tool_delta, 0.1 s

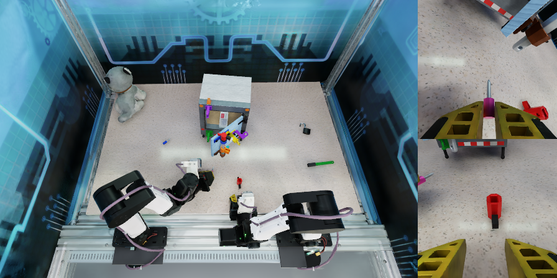R 108 945 294, -8 38 92, 100 6 6, 33. L -9 933 391, 57 44 69, 76 -59 -25, 9. Camera 984, -1 86 51, 100 1 0

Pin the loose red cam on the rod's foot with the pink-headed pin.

R504510503497504494501 L511529496486502500491
